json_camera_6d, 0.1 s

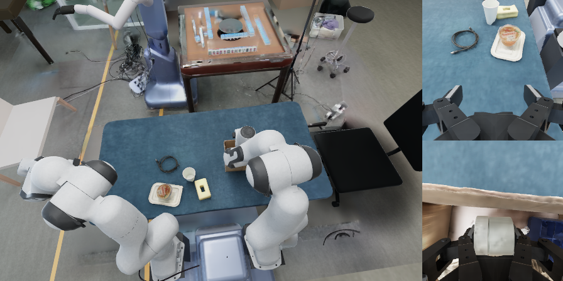R 176 75 1289, 2 35 94, 99 -15 4, 44. L -568 197 1103, 72 27 64, 13 85 -51, 85. Camera 1233, -3 -50 -86
{"right": {"position": [0.176, 0.075, 1.289], "rotation": [-0.155, -0.924, 0.350, 0.988, -0.151, 0.037], "gripper": 0.044}, "left": {"position": [-0.568, 0.197, 1.103], "rotation": [0.681, -0.448, -0.579, 0.130, 0.853, -0.506], "gripper": 0.085}}

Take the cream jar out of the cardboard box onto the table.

{"right": {"position": [0.172, 0.049, 1.227], "rotation": [-0.146, -0.932, 0.333, 0.989, -0.143, 0.032], "gripper": 0.040}, "left": {"position": [-0.568, 0.197, 1.103], "rotation": [0.681, -0.447, -0.580, 0.130, 0.854, -0.504], "gripper": 0.085}}
